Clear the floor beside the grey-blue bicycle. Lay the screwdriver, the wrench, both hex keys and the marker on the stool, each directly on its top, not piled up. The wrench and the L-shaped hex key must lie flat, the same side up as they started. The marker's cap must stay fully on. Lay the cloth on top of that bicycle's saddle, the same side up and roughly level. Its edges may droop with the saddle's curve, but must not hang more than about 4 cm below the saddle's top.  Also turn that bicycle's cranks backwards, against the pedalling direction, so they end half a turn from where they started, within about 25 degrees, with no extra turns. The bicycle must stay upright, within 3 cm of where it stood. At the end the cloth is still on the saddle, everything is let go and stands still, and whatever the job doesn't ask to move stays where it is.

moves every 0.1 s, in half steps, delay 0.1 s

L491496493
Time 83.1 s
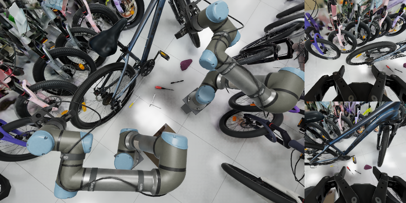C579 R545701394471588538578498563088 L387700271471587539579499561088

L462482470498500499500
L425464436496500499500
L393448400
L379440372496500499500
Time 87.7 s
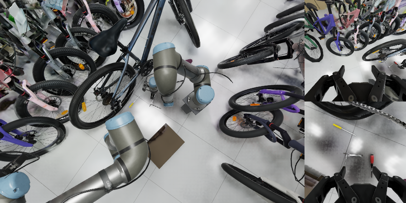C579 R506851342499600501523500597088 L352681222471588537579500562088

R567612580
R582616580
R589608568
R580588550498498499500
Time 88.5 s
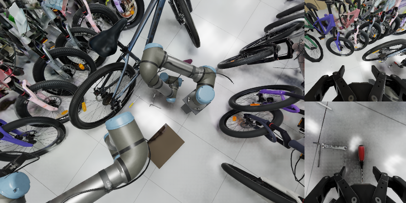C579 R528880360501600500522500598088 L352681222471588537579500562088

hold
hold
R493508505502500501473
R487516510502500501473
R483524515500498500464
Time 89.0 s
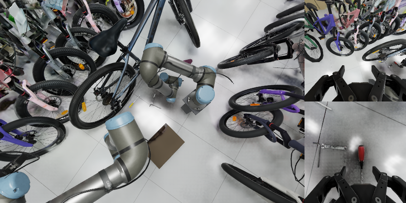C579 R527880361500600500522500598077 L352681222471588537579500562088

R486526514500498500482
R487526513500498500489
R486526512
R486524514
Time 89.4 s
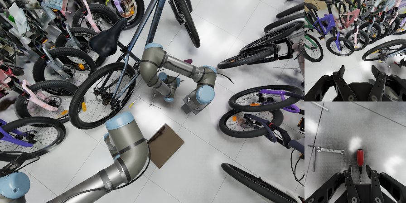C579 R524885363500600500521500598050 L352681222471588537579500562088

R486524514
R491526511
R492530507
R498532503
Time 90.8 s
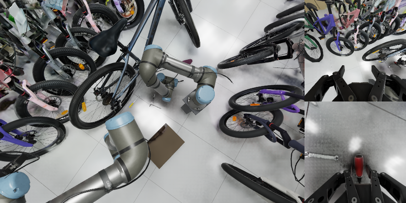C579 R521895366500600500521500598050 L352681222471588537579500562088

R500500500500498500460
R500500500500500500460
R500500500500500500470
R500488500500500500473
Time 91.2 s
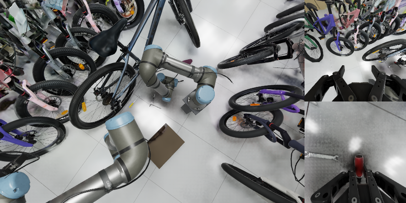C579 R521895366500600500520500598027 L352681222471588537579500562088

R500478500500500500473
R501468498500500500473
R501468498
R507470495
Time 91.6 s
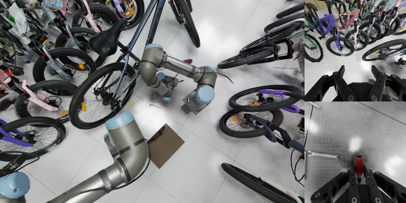C579 R521891366500600500520500598027 L352681222471588537579500562088

R510472490
R514476486
R514474486
R514476486
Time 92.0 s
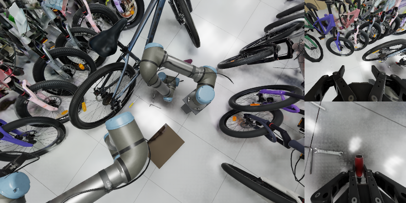C579 R523886364500600500520500598027 L352681222471588537579500562088

R514474486
R515476484
R515474484
R509484489
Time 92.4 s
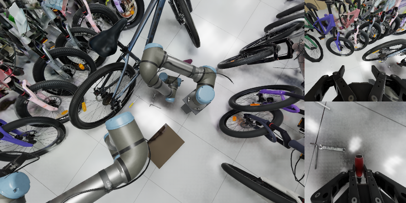C579 R526882361500600500520500598027 L352681222471588537579500562088

R501492496
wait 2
R492500497
R475500483500494500490
R452498464500488500490
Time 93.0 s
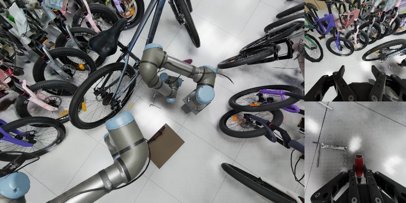C579 R527880360500600500520500598027 L352681222471588537579500562088

R427496440500480500490
R409494418500476500490
R396492390500470500490
R388488364500466500490
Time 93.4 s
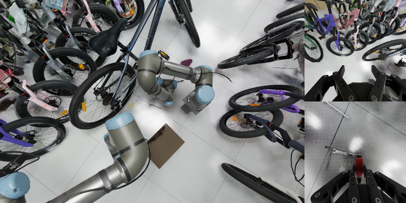C579 R514880349500600500507500600027 L352681222471588537579500562088

R391484335500462500490
R399480308500460500490
R415476285500458500490
R437472267500458500490
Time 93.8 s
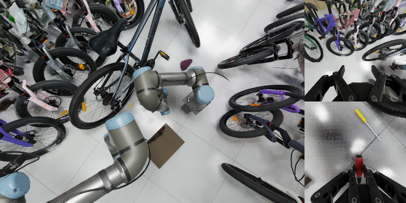C579 R494877318500600501483499599027 L352681222471588537579500562088

R461468253500458500490
R488464246497458500490
R516460250497458500490
R542460263500460500490
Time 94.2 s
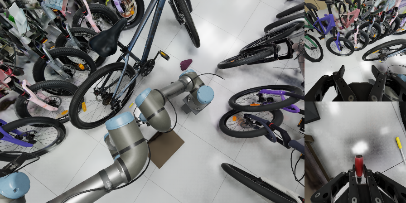C579 R488871274500600500458500591027 L352681222471588537579500562088

R561460281500462500490
R571462304500466500490
R577464334500472500490
R572468366500478500490
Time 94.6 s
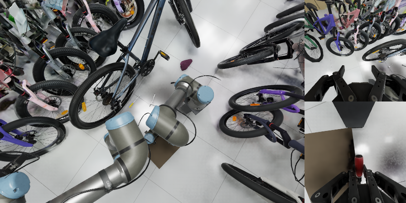C579 R499864235500600500438500578027 L352681222471588537579500562088

R558476403500484500490
R537484440500488500490
R518492474
R505496494
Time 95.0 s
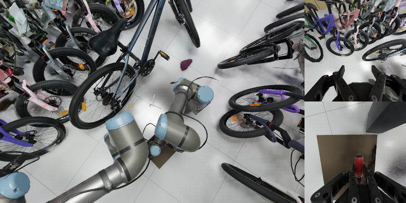C579 R508860219500600501430500572027 L352681222471588537579500562088

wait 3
R500510500
R500520500
R500528500
R500528500
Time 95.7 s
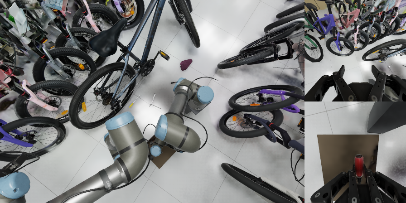C579 R509862219500600500430500571027 L352681222471588537579500562088

R500528500
R500526500
R500518500
R500516500
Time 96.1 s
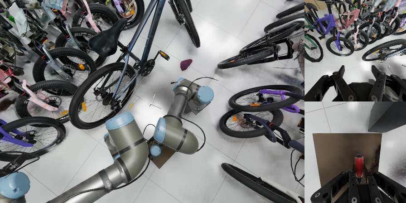C579 R509866219500600500430500571027 L352681222471588537579500562088

R500518500
R500520500
R500516500
R500512500
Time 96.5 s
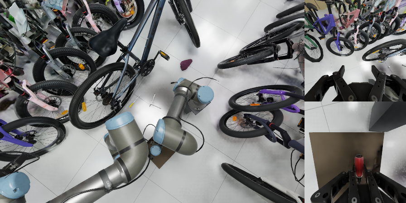C579 R509869219500600500430500571027 L352681222471588537579500562088

R500508500
R500506500
R500502500500500500516
R500502500500500500516
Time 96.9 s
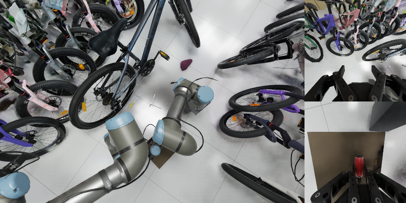C579 R509870219500600500430500571027 L352681222471588537579500562088

R500490500500500500516
R500478500500500500508
R500468500500500500489
R500466500500500500489
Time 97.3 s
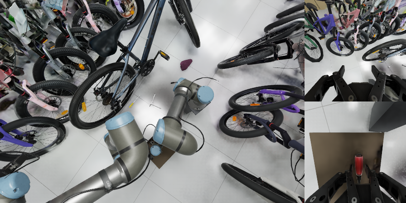C579 R509868218500600500430500571043 L352681222471588537579500562088

R502478501500500500490
R502490501
hold
hold
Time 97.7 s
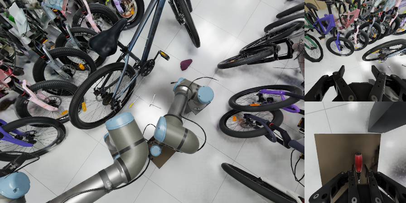C579 R509864219500600500430500571032 L352681222471588537579500562088

hold
R479482537502506501500
R443450605504512501500
R431436636504516501500
R457458591503510500500
R489488527
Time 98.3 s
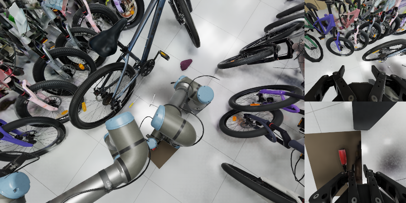C579 R500857235500600502435498576032 L352681222471588537579500562088

hold
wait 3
R497502508
R485508532502502501500
R468514566502504501500
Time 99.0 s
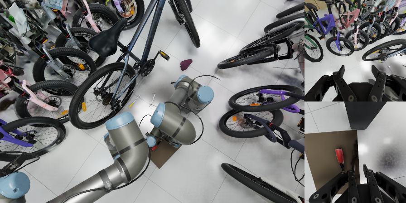C579 R499856237500600503436498577032 L352681222471588537579500562088

R456522605503508500500
R450528638503510500500
R452534671506512499500
R460538700506514499500
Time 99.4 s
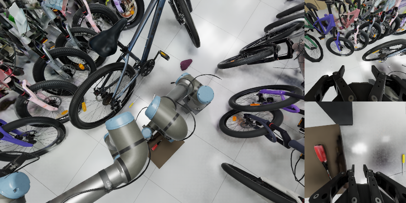C579 R491860256500600504440496580032 L352681222471588537579500562088

R474540721505516497500
R494540740505518497500
R521540748507518495500
R551538752507520495500
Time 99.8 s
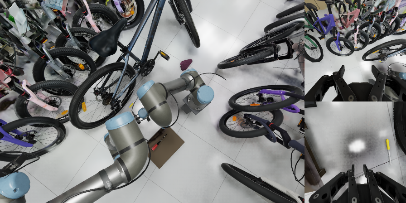C579 R487867297502600508448494585032 L352681222471588537579500562088

R581538747505520494500
R609534733503520492500
R634530715502520491500
R654526690500520490500
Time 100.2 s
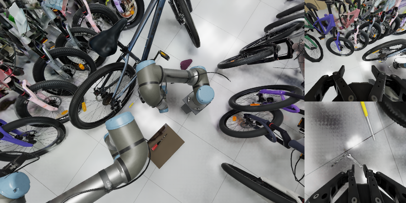C579 R502874341507599510459494591032 L352681222471588537579500562088

R666522664500518490500
R673518636500518490500
R672514608499516492500
R665512581498516493500
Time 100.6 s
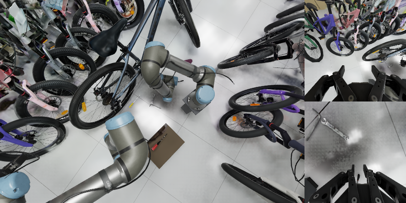C579 R532878370514599509470496595032 L352681222471588537579500562088

R650510555496514492500
R631506537498512493500
R608504524497510495500
R580502515497506498500
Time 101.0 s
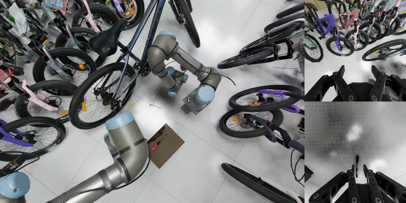C579 R558879380519598506478499597032 L352681222471588537579500562088

R549502506
R523500500
R507500501
hold
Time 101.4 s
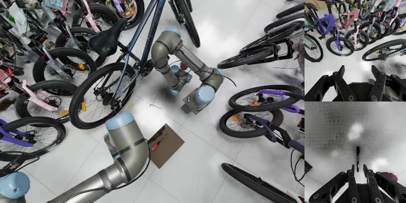C579 R567880381520598504480500598032 L352681222471588537579500562088

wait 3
R502510501
R504520501
R507530501
R507532501
R507532501
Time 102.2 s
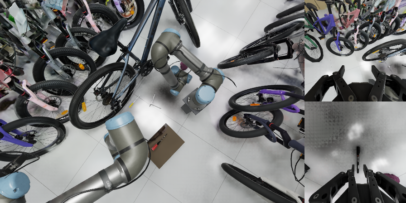C579 R568883382520598504480500598032 L352681222471588537579500562088

R507530501
R507530501
R507532501
R507532501
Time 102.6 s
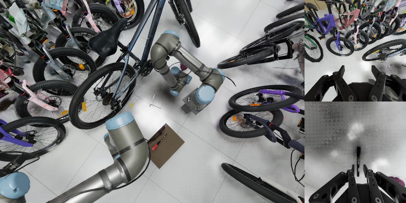C579 R569889382520598504480500598032 L352681222471588537579500562088

R507530501
R507522501
R504516501
R503508500
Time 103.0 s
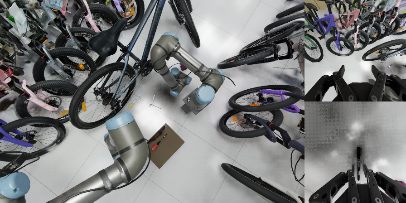C579 R570894382520598504480500598032 L352681222471588537579500562088

R500504500
hold
hold
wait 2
R501500498500500500468
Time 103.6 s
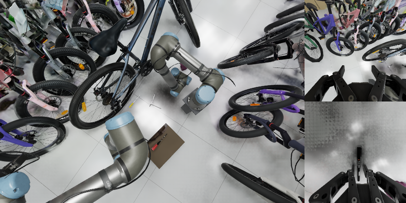C579 R570894382520598504480500598032 L352681222471588537579500562088

R501500498500500500468
R501500498500500500471
R501500498500500500488
R498488499500500500491
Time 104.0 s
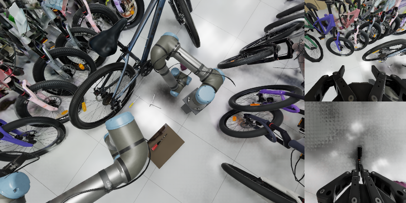C579 R570894382520598504480500598009 L352681222471588537579500562088

R496478499500500500491
R493468499500500500491
R493468499
R493468499
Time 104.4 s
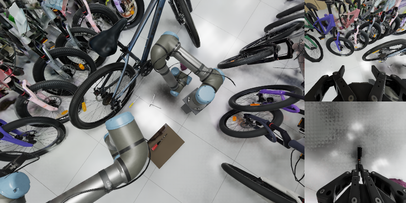C579 R569891382520598504480500598009 L352681222471588537579500562088

R491468498
R491468498
R491468498
R493468499
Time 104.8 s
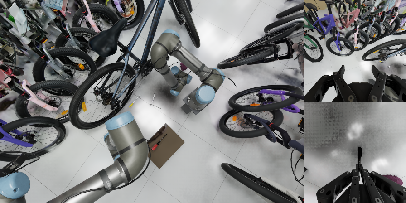C579 R568885382520598504480500598009 L352681222471588537579500562088

R491468498
R493480499
R496492499
hold
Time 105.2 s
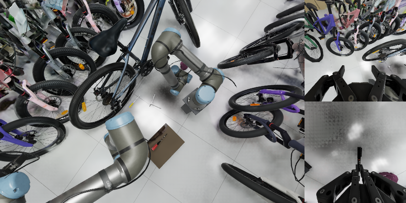C579 R567880381520598504480500598009 L352681222471588537579500562088

hold
R493500499
R475500496500496500491
R449502490500494500491
R420502483500492503491
R395502471500490503491
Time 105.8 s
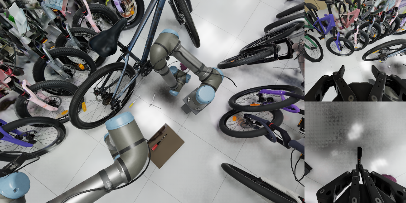C579 R562881380520598505477500597009 L352681222471588537579500562088

R375502455500488503491
R359500437500484503491
R350498415500484503491
R345496390499482504491
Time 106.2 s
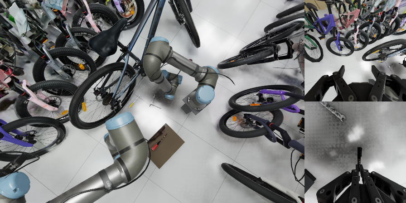C579 R539881371519598506469500595009 L352681222471588537579500562088

R344494365499482502491
R351490340499480502491
R363486316499478502491
R382482295499478502491
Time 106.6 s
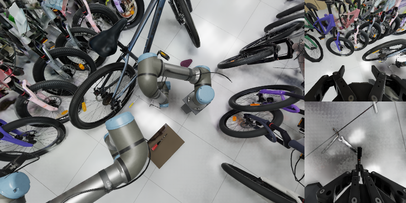C579 R512880346517598508458500591009 L352681222471588537579500562088

R404480276499478502491
R431476268500480500491
R460474263498480499491
R485470264500482497491
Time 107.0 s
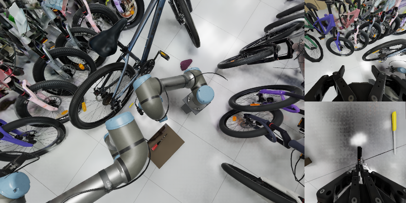C579 R496876306515598510446500584009 L352681222471588537579500562088

R510468274501482498491
R530466287501482498491
R548468306501484498491
R556470328501486498491
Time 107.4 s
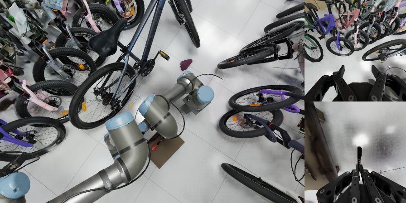C579 R498871266515598512437500577009 L352681222471588537579500562088

R560474356501488498491
R555476385500490500491
R543482417500492500491
R527488450
